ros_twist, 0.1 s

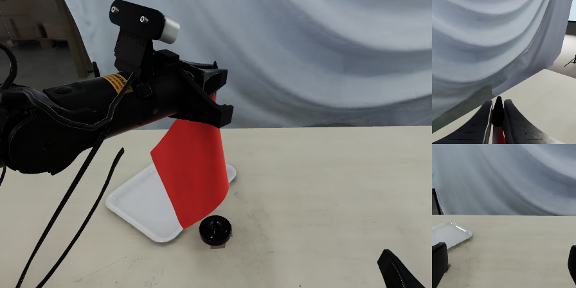R 184 -266 219, 99 12 -9, 11 -99 -6, 100. L 381 -42 329, 74 -66 -12, -67 -74 -9, 9. Camera 20 -52 482, 81 2 -59, 1 -100 -1

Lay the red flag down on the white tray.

right_twist: {linear: {x: 0.000, y: 0.000, z: 0.000}, angular: {x: 0.00, y: 0.00, z: 0.00}}
right_gripper: {position: 0.100}
left_twist: {linear: {x: 0.039, y: -0.005, z: -0.023}, angular: {x: 0.73, y: -0.07, z: -0.08}}
left_gripper: {position: 0.000}
